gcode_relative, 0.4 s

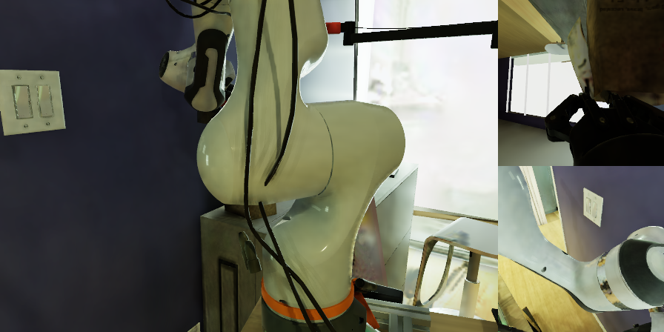R 295 -688 363, -49 -78 -39, 85 -53 0, 36. Camera -85 423 460, 34 -91 -23, -94 -35 0

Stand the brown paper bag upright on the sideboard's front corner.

G91 G1 X-0.4 Y0.0 Z0.6 A0.0 B0.0 C0.0 S32.4
